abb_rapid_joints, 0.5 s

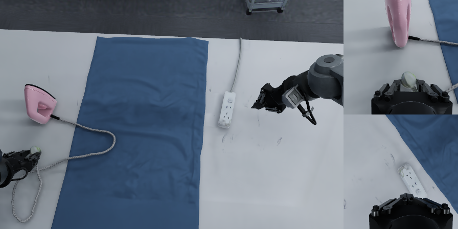R joints 36 47 -101 75 10 24 -36, 576 -184 114, 14 38 -92, 62 69 38, 0. L joints -6 -3 84 -91 -85 8 -2, 406 510 35, 57 -6 -82, -10 -100 0, 34. Camera 107 45 1066, 41 3 -91, 6 -100 0
T_ROB_R: MoveAbsJ [35.8,46.9,-101.0,75.3,9.9,24.1,-36.2], vmax, fine, tool0;
T_ROB_R: g_MoveTo 0.0;
T_ROB_L: MoveAbsJ [-5.5,-2.6,83.9,-91.4,-84.8,8.5,-1.7], vmax, fine, tool0;
T_ROB_L: g_MoveTo 34.2;

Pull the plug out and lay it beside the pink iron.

T_ROB_L: MoveAbsJ [-5.0,-3.2,84.3,-90.7,-85.1,7.8,-1.8], vmax, fine, tool0;
T_ROB_L: g_MoveTo 0.0;
